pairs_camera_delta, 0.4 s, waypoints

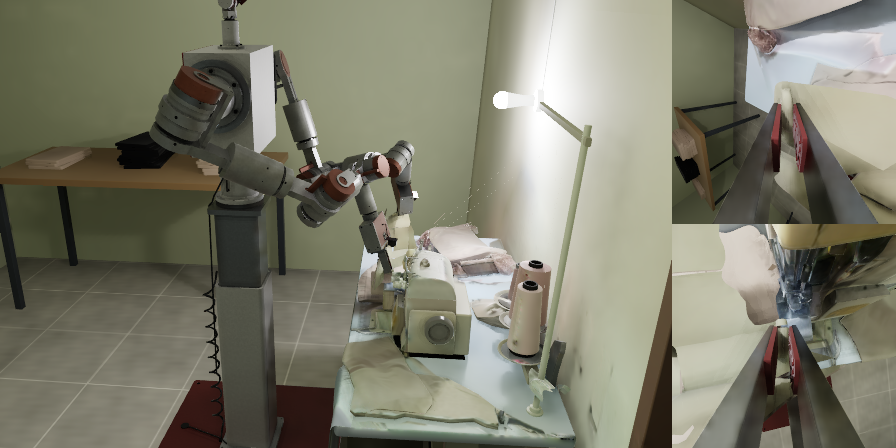R 153 130 1846, 32 93 16, -26 25 -93, 8. L 222 -45 2137, 5 61 79, 14 78 -61, 8. Base. Camera 903, 0 -94 -34

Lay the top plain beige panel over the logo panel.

R: position x=+2 y=-6 z=-2 rotation rx=+0.5 ry=+0.2 rz=+0.0 grip=-7 | L: position x=+0 y=+7 z=-12 rotation rx=+2.1 ry=+0.3 rz=+0.5 grip=-8 | base forward=+0 left=+0 turn_left=+0.0
